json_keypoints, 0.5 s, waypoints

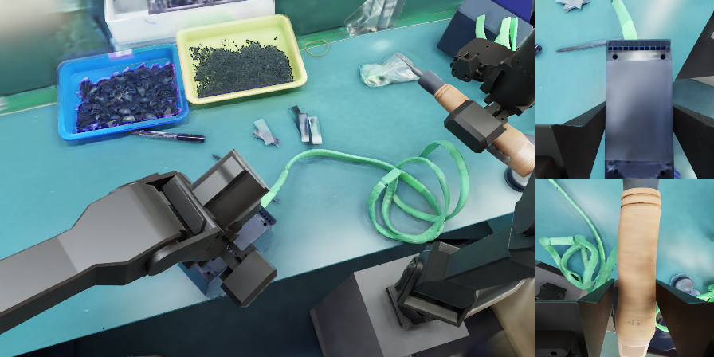R 205 -463 142, -4 3 -100, 40 -92 -4, 39. L 154 -55 103, 15 -26 -95, -88 -47 -1, 58. Camera -3 -66 683, 37 -11 -92, -28 -96 1
{"right": {"points": [209.0, -466.1, 262.2, 192.7, -435.7, 143.6, 216.3, -489.7, 141.1]}, "left": {"points": [135.2, -23.3, 217.0, 119.2, -72.9, 102.0, 187.9, -36.2, 103.1]}}

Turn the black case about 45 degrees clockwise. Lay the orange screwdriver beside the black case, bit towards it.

{"right": {"points": [210.6, -459.0, 273.5, 201.6, -446.9, 154.1, 210.8, -464.6, 153.3]}, "left": {"points": [136.8, -21.7, 216.8, 135.2, -62.0, 102.2, 169.9, -46.6, 102.6]}}
